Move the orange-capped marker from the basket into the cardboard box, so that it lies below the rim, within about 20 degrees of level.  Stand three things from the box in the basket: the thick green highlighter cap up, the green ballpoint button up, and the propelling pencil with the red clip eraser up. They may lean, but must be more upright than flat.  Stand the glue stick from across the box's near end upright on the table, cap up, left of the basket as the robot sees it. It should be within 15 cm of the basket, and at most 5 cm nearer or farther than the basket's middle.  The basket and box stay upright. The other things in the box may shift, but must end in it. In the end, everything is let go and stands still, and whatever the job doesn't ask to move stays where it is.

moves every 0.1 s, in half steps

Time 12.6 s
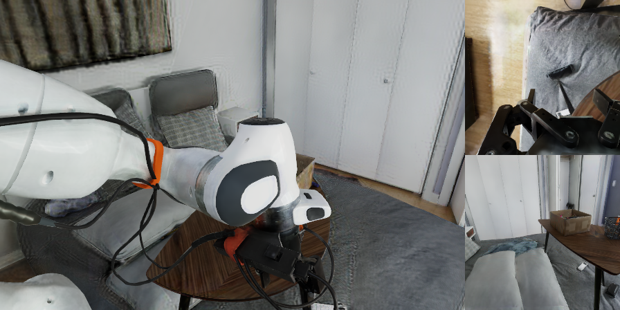C527 R522623352514598488422518560089e421518294

R501488506497490499460
R501478513496480500460
R503460521491464500460
R504444528487454501460
R504434528485448502460
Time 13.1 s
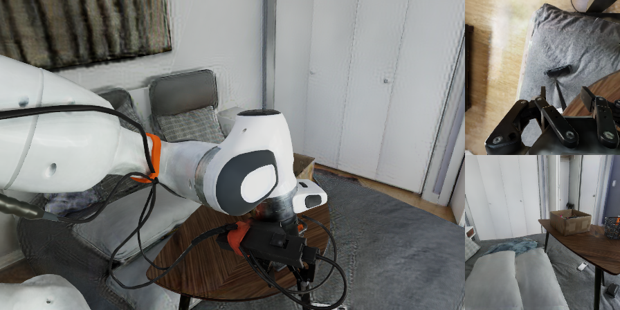C527 R522619356516598487414520546054e422518294

R504428528485446502464
R504428528485446502473
R505428525482446501483
R503430526482446501492
R503432526482444501500
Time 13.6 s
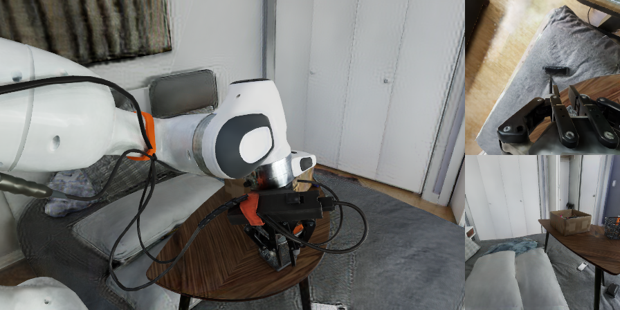C527 R523608362520597485403522514022e423518292

R504440528483444502500
R504446528483444502500
R505458529483446502500
R507468530482446501500
R508480532482446501500
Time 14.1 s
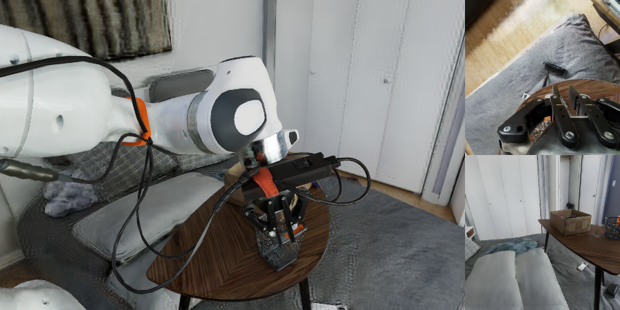C527 R523601368525596485405522479022e426517291

R509490534482446501500
R510498535483444502500
R512500539483444502500
R515502540485444502500
R517504543487444501500
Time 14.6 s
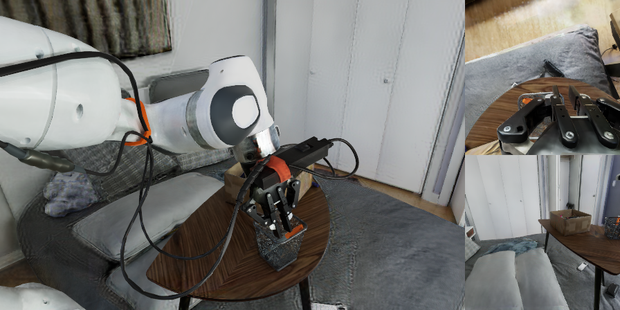C527 R523601375529594484417517446022e429516293

R517504543487444501500
R517504543487444501500
R518504545487444501500
R516504546487444501500
R516504546487444501500
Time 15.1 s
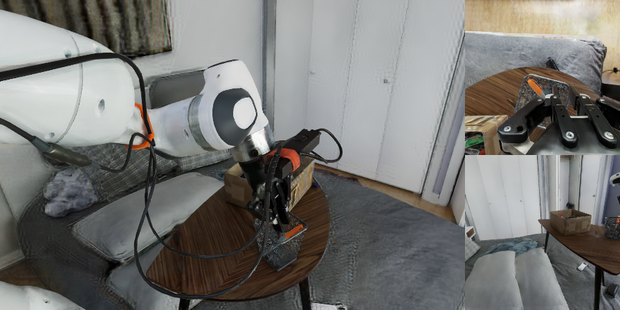C527 R523603382533593487440510420022e433516295

R515504544487446501500
R516500532491460500500
R515500531491466500500
R515498528493468499500
R515498528493468499500
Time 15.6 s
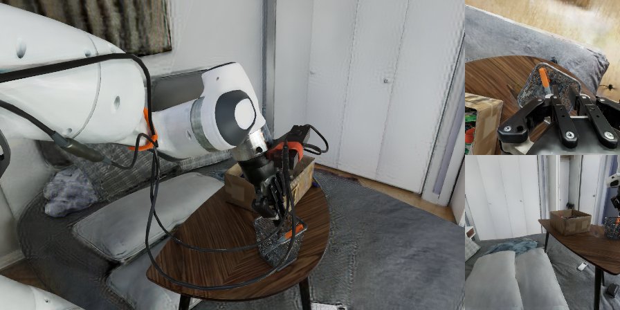C527 R524605387535593490461505408022e436515297

R514498525493472499500
R514498525493474499500
R514500525495474498500
R514500526495472498500
R513498520496478500500
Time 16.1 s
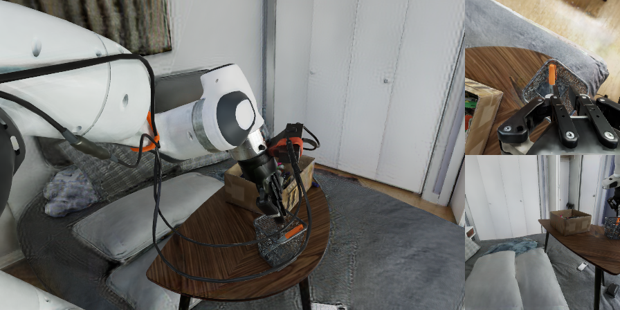C527 R524605390537593492476501403022e437515298

R512496514497486499500
R512494509500492500500
R512494509
R511494508
R509496509
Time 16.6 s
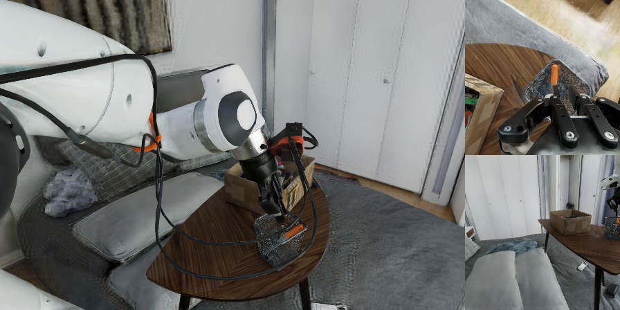C527 R525605391537593493480500402022e438515298

R508496507
R506498506
R504500503
hold
hold
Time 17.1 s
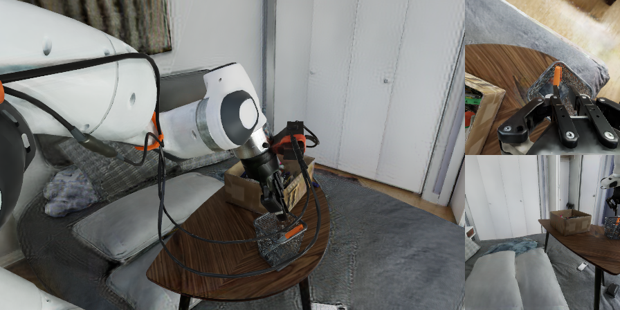C527 R526605392537593493481500402022e439514299

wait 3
R499520503
R499542507
R503558505
R504566503
R504556498
R506546494
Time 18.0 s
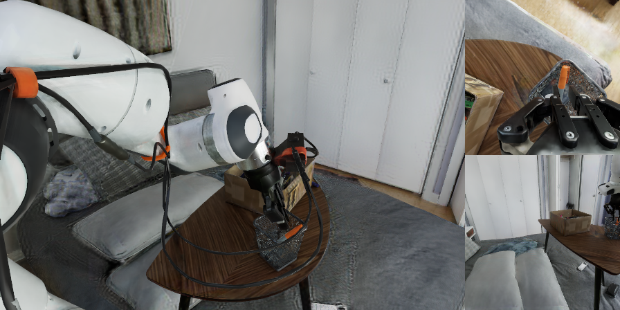C527 R527613394537593493483500402022e441514303

R506538494
R505532493
R504528491
R504526491
R504524491
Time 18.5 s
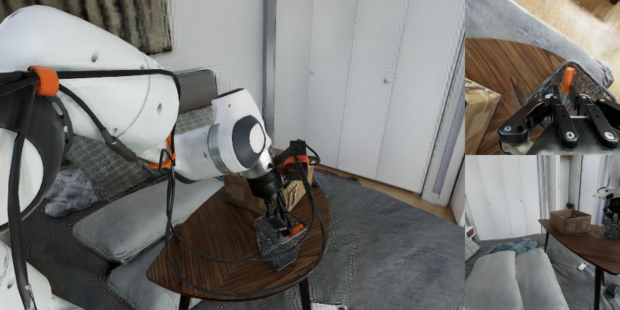C527 R529618394537593493483499402022e443514306

R506524490
R503522489
R501518490
R499512489
R497508490
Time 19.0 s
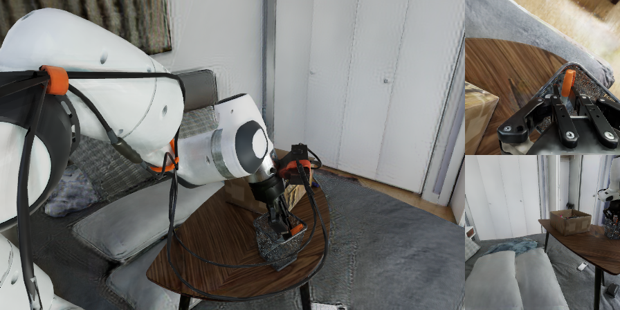C527 R530620394537593493483499402022e443514308

R497506490
R497506490
R496506493
R494502494
R496500497
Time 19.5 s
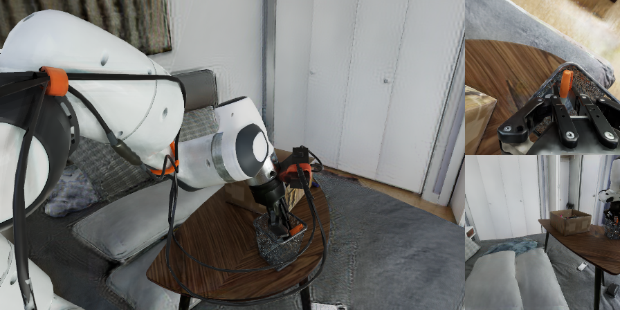C527 R530622393537593493481500402022e443514308

R496496500
R497496499
R497496499499500498478
R499496498500500500478
R499498498500500500480
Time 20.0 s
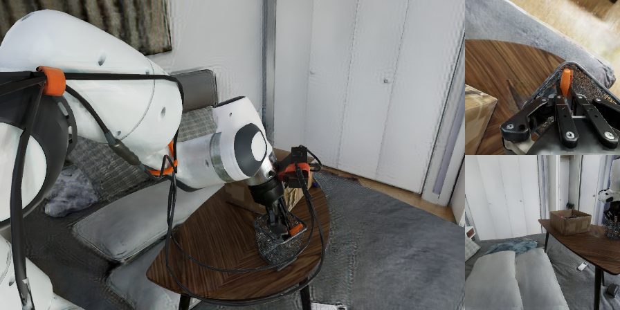C527 R529621393537592493481500402013e443514307

R499498498500500500487
R499500498498500501487
R499500498498500501487
hold
hold
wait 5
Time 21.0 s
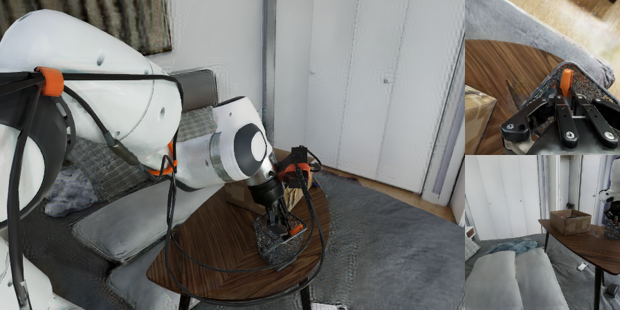C527 R529621392537593493480500402013e442514307

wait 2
R499470503
R499440503
R508398502503504501490
R513368502506508503490
R528356501512520505490
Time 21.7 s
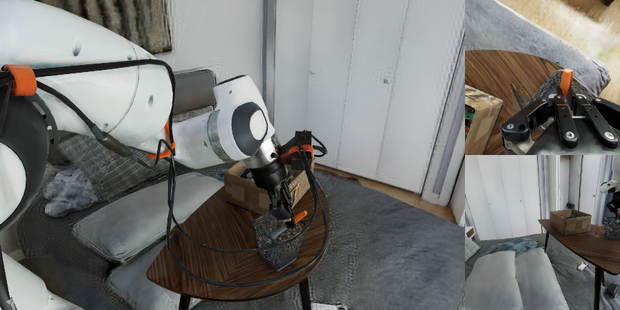C527 R531608392537592491477500403013e441514304

R539358501517530506490
R535390517519540510490
R530424534521546509490
R514466559521550509490
R503496576519552510490
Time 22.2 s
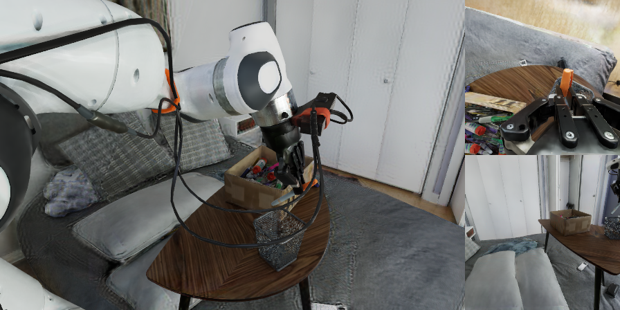C527 R534589394532595496454511412013e440514303

R495514590517552511490
R491518596517554511490
R490518597519554510490
R490516597519554510490
R489514595519554510490
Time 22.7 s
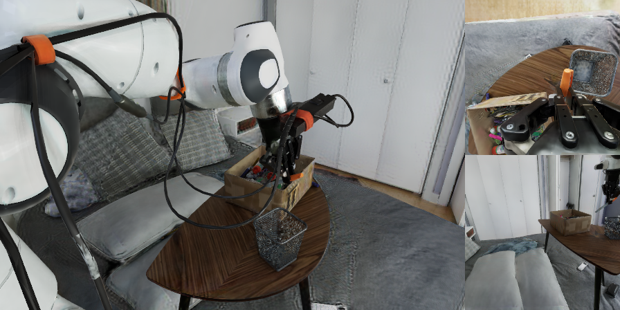C527 R530591409525597498429517432013e444514313

R487514596521554509490
R488514598521554509490
R488514598521554509490
R492514601521554509490
R492516602523554508490
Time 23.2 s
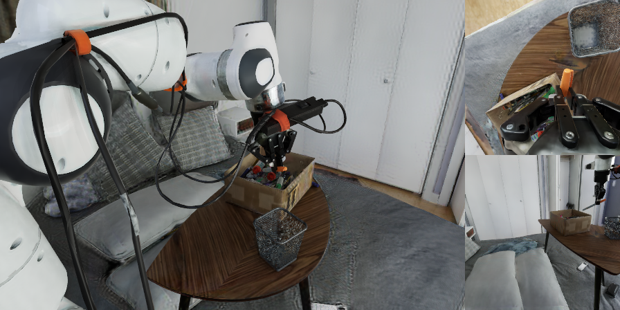C527 R525592423519598503410519460013e447514321

R493518604523554508490
R493520604523554508490
R495522603523554508490
R497524602524554507490
R499528601524554507490
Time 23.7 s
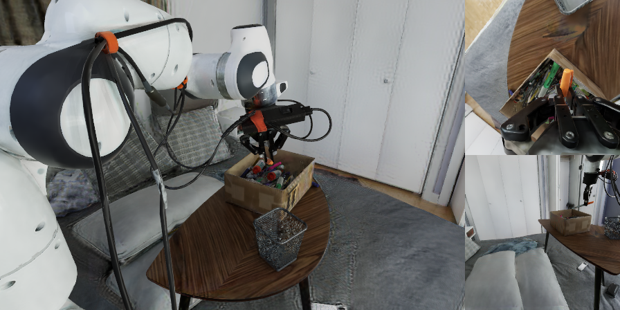C527 R522595438517598510402517493013e449516329

R499532601523552508490
R499536598523552508490
R502538599523554508490
R504542598523554508490
R505542596523552508490
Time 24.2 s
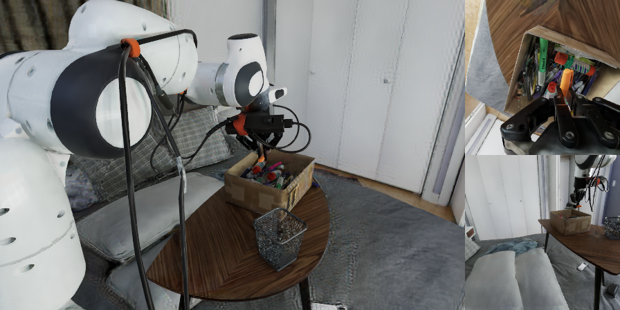C527 R519600453516597518404511526013e451518336

R508534576516538505490
R506532570516534505490
R507528562515532506490
R506526561515532506490
R507524553512528505490
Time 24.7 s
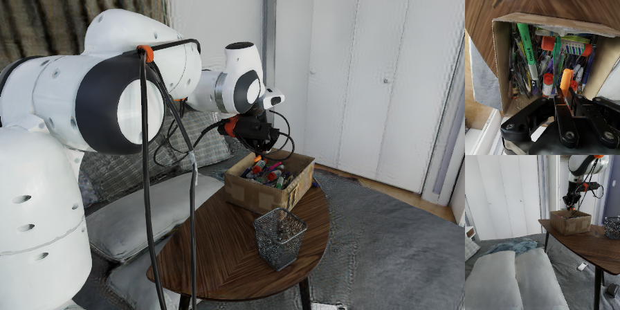C527 R518604462517596522411506545013e453520342

R506524549511524503490
R508522544510520501490
R509520541510518501490
R508520539508516502490
R510520538508516502490
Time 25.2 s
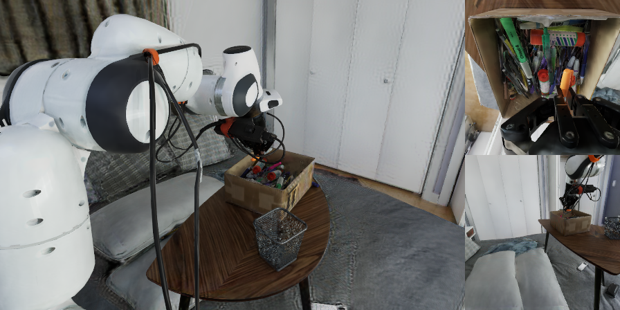C527 R518606467518595524416502554013e453521345

R509520536508514502490
R508518532507512501490
R508516527504508500490
R508514523504506500490
R511512519
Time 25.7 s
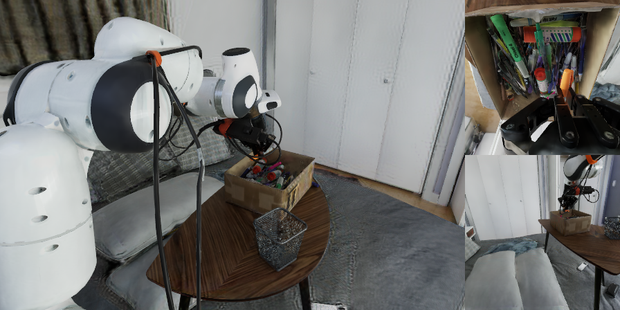C527 R518606469518595525418501557013e454522347

R510512518
R510512518
R510512515
R508508510
R506504506
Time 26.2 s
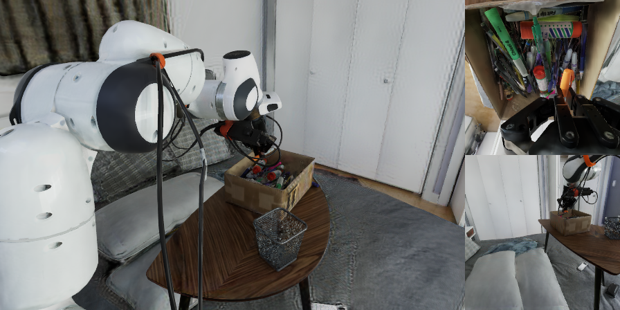C527 R519608471519595526419500559013e454523348

hold
hold
R497496499
R496498497
R498500496
R497500495
R499500494
R497500495
R497500495
R497500495
R497500495
R497500495
R497500495
R497500495
R497500495
R498500496
R498498496
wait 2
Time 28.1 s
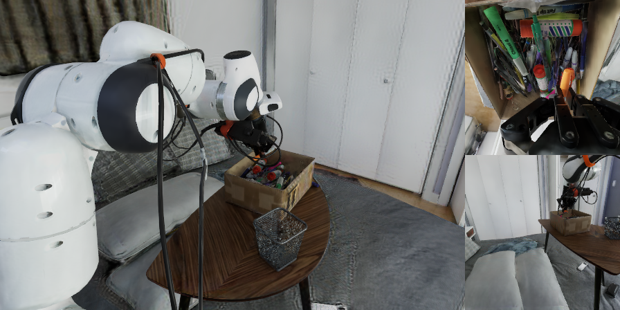C527 R519608471519595526419500559013e454523348

hold
hold
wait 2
R499518498498496501490
R501530497
R501540497498494501490
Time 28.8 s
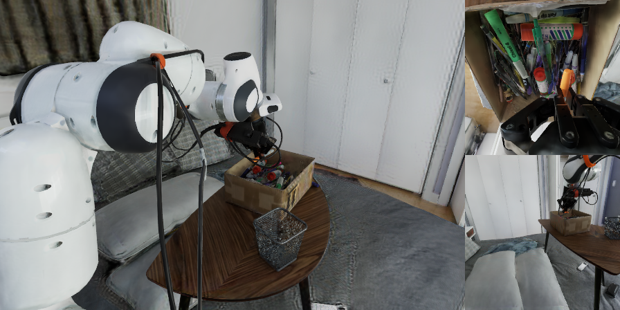C527 R518610470518595525419500558013e454523348

R504532503
R508528510
R511526517
R513526520
R516528521
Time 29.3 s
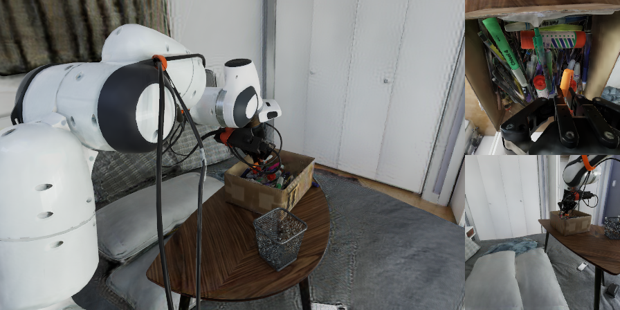C527 R518614469517595524418501557013e454523349

R516524521
R515524519
R514524517
R514520517
R513516516
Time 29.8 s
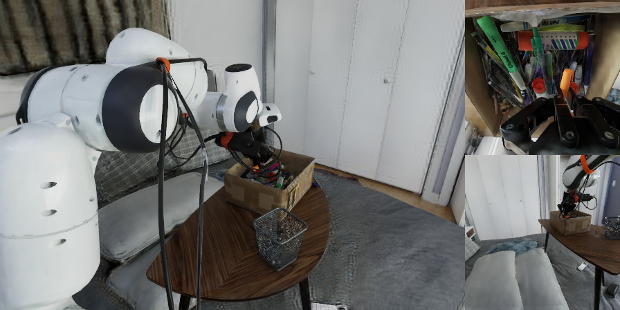C527 R518617469517596524418501557013e455524350

R513512516
R513508516
R513508516
R513508516505498497514
R512508514504498498510
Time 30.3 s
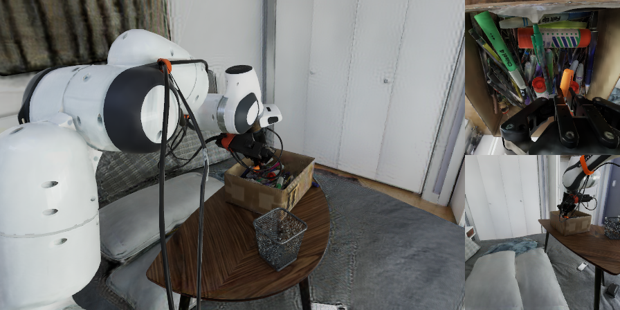C527 R519618470518595525418500557017e455524350

R508506510502498499509
R504502507
R501498506
R500496504
R500496504
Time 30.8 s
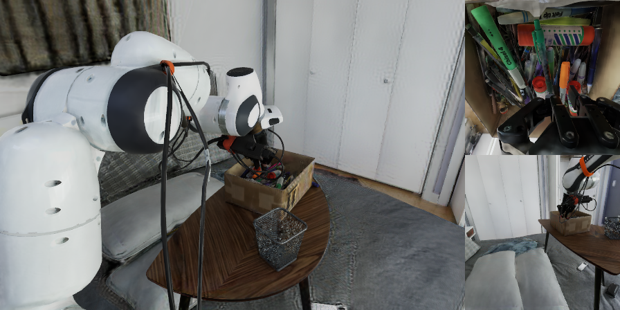C527 R519618471518595526417500556022e456525351

R501498502
R501498502
hold
hold
hold
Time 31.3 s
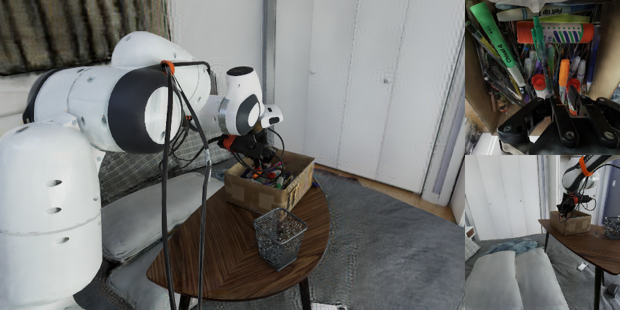C527 R520618472518595526417500556022e456525351

hold
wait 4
R494476485496498502500
R487450473495496503500
R483440448489492506500
R478436427487488509500
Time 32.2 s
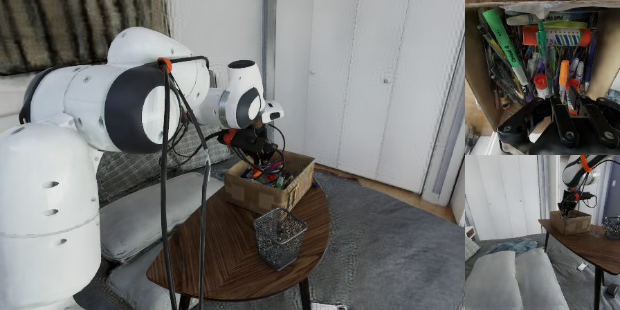C527 R519614468516596523416501554022e455524350

R483454436490490508500
R484468434489490509500
R484484434488490507500
R481494433488490507500
R484496447491492505500
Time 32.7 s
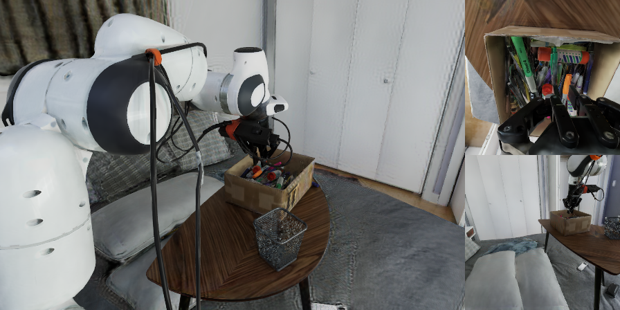C527 R517608459510598516412501548022e454521344

R486496450493494504500
R486496453493494504500
R487496455493494504500
R488496457496496505500
R489496460496496505500
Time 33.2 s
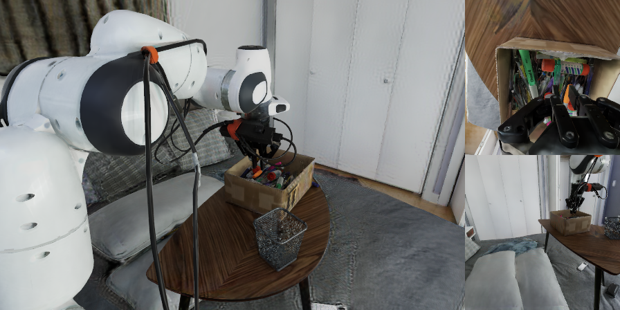C527 R516608453506599511410501544022e454520342

R489496460
R490496462496496502500
R490496465
R490496469
R491498475
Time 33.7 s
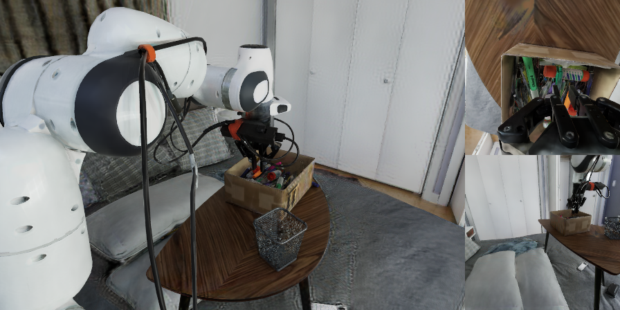C527 R516607450505599509409500542022e453520341

R493498479
R494498481
R494500481
R494498481
R495498482
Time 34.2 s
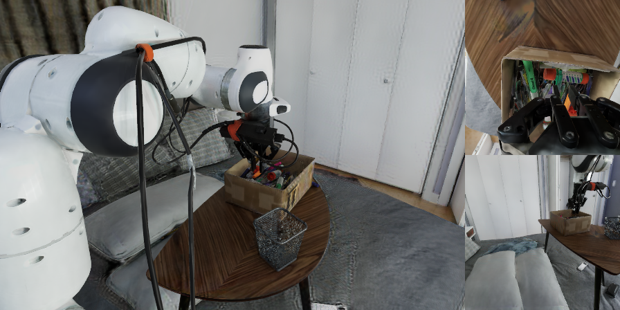C527 R515607449504600509409500542022e453519340

R498498488
R500498496
hold
R505502504
R506504506
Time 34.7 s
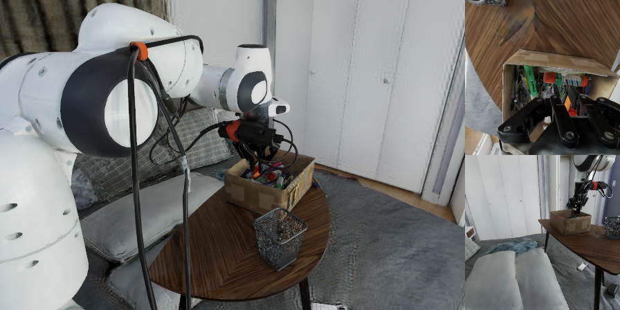C527 R514607447504599510409500542022e452519338

R506504506
R505502504
R505502504
R504502503
R504502503
R504502503
R504502503
R502502504
R502500504
hold
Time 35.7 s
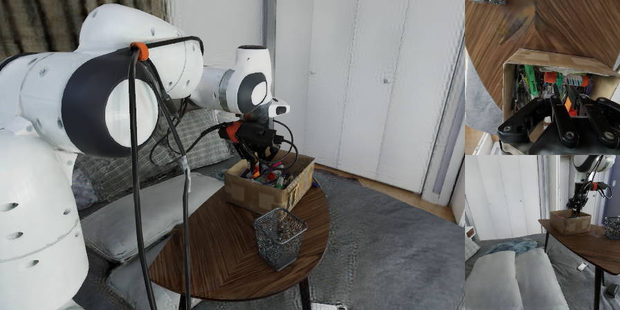C527 R515607447505599510409500542022e452519338

R502498504
R502498504
R502498504
R503516505
R502530508
R502538508
R501540506
R499536503
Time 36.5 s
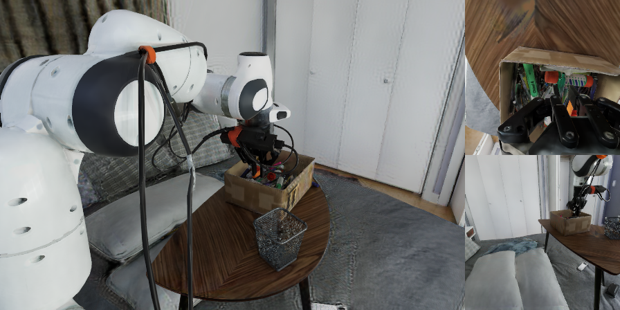C527 R516612449505599509410501543022e453520341

R497530499
R496526497
R495522496
R493522495
R493522495
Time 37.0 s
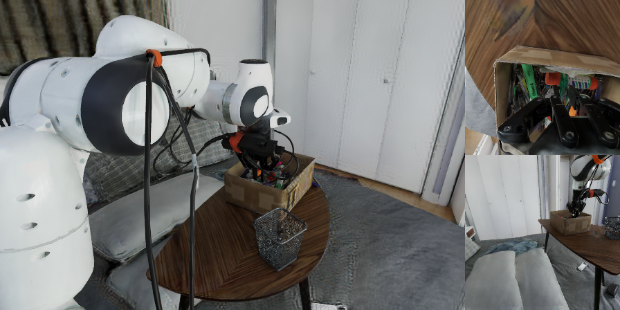C527 R516616450505599509410501543022e454521343

R493518495
R492514493
R492508493
R492506493
R492504493
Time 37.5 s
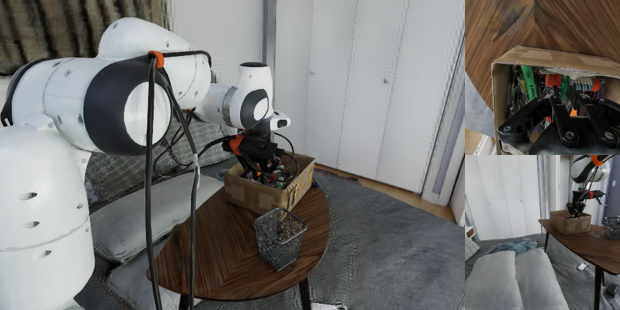C527 R516618450505599509410501543022e455521343

R492504493
R492502493
R492500493
R493498495
R494494497
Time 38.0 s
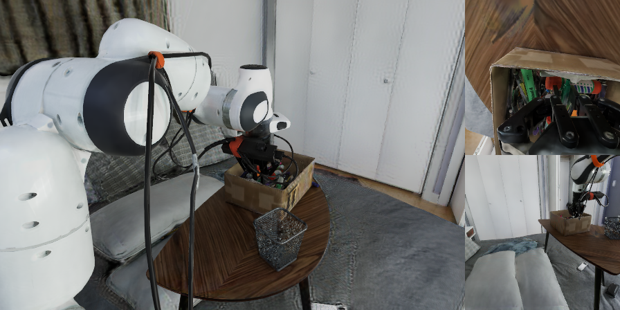C527 R516619450505599509410501543022e454521343

R494494497
R495494498499500503478
R496498500499500503478
R497500499499500503481
R499502498498500501491
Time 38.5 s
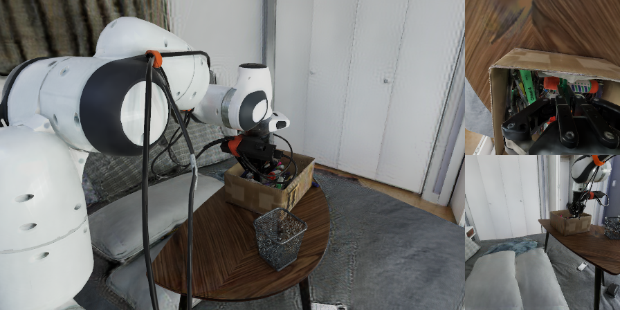C527 R515618450505599510410500543009e454520342

R501502497498498501491
R501502497498498501491
hold
hold
hold
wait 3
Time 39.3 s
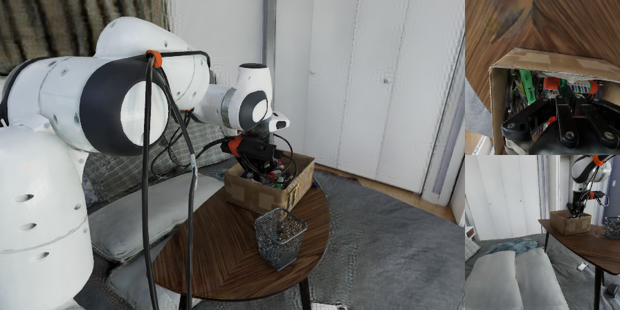C527 R515618449505599510409500542009e454520342

hold
hold
hold
hold
R502474504
R503444505
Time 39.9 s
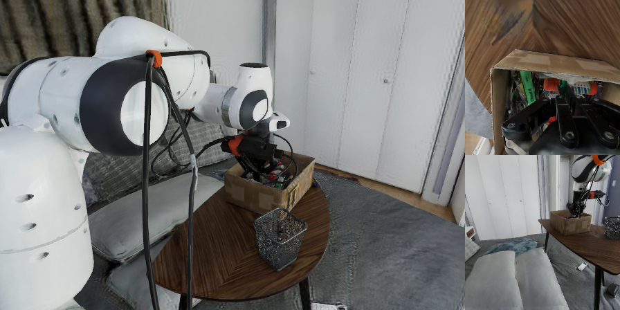C527 R515618449504600509409500542009e454520342

R502404495495508507492
R503370485492512511492
R502356467488522520492
R505358456484528525492
R506380449480534527492
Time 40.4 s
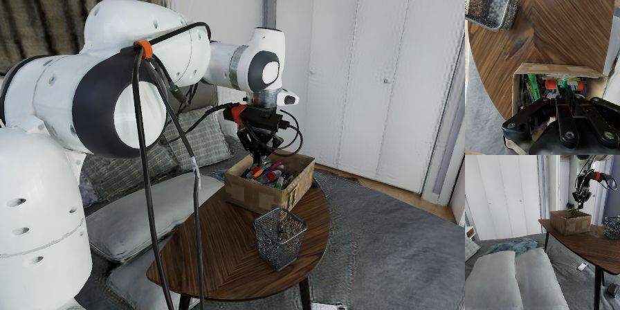C527 R514596440491600499414493550009e455520340

R510402451477536529492
R513430457477536529492
R516450464475536530492
R518468467475536530492
R518474467473536529492
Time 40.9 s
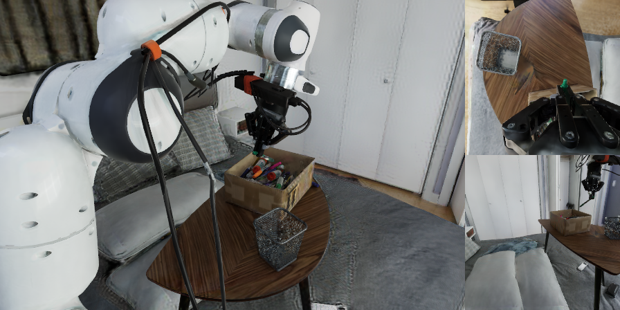C527 R513583427468594487427484567009e461523343

R518478467473536529492
R520476466472536527492
R520476466473538526492
R519478464473538526492
R518482463472538527492
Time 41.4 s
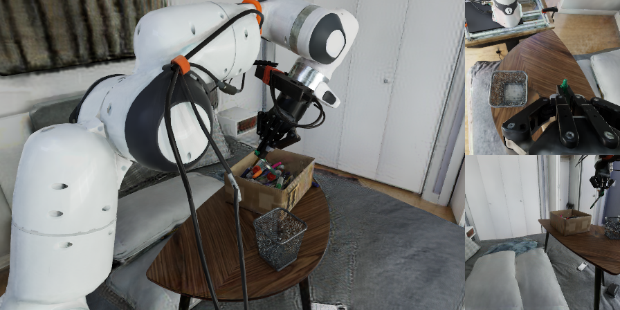C527 R513578415445581481445482582009e470528348

R519486460471536525492
R519494460469536526492
R519500460469536526492
R516508459469536526492
R515512457468536525492
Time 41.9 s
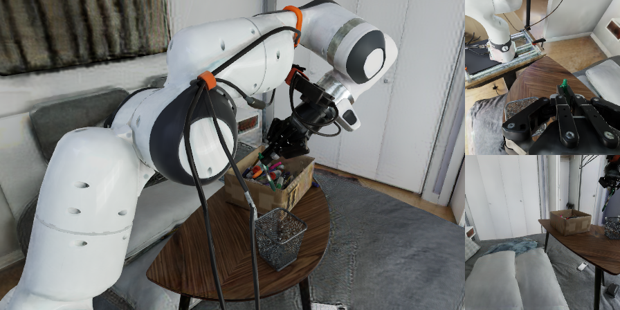C527 R514576404425563481465487593009e478533348

R513512474475528516492
R511514478477526513492
R505514481479522512492
R503512480479522512492
R502512483481520511492
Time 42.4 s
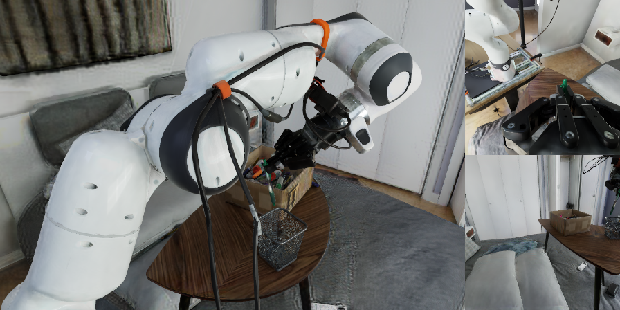C527 R515577397416551484477493597009e482535347

R504514486482520508492
R503514489483518507492
R502512492482516505492
R502512492482516505492
R502512492482516505492
